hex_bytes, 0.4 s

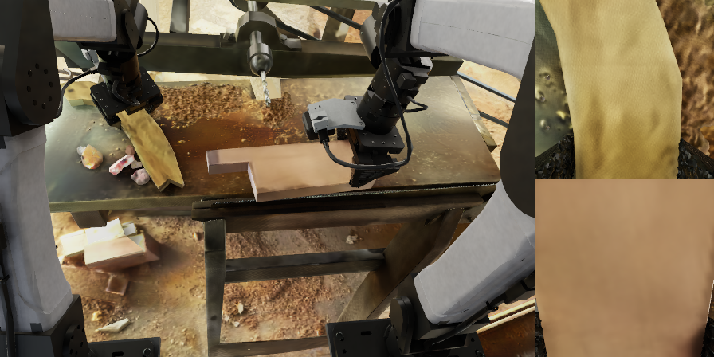R 153 472 371, -16 99 -5, -12 3 99, 87. L -243 547 524, -17 97 20, 79 1 62, 61. Camera 564, 3 82 57, 100 -4 0

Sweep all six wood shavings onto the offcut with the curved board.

AC67528977F88137D583888369C8308558126BD633
